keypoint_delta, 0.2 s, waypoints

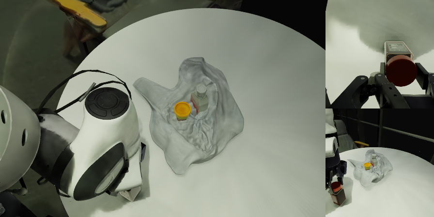R -87 769 263, 0 100 -2, 53 2 85, 44. Camera 873, 0 85 52, 100 0 0

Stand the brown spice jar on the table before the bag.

R495503498522500537478498468
